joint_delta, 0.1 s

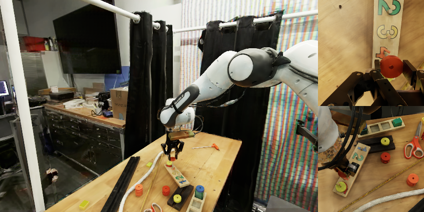R joints -17 45 7 -92 -1 133 12, 661 -117 89, -7 8 -99, 40 91 5, 35. Camera 138 476 597, 70 -67 -24, -69 -72 -3

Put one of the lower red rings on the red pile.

R495495504490505506497465
